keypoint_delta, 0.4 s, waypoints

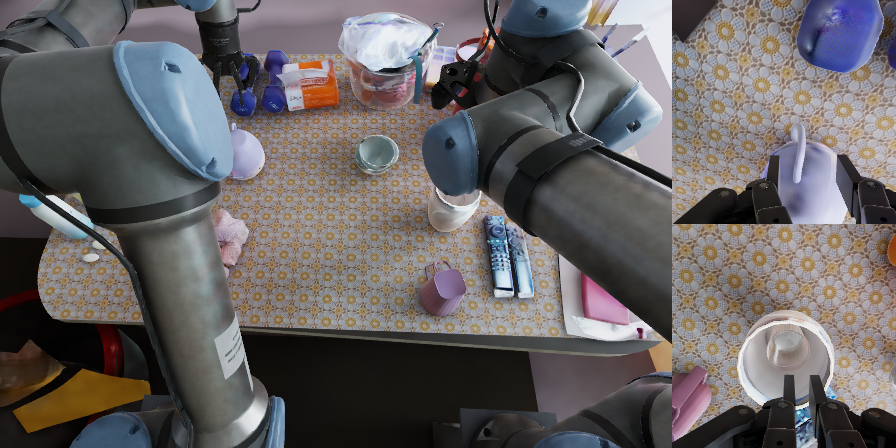R 218 569 378, 2 100 2, 68 -3 73, 11. L -256 635 613, -9 95 -30, 96 16 23, 40. Camera 753, -3 90 43, 100 3 0

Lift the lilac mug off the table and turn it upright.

R497495499467496498478502499 L504543490477497488492496504
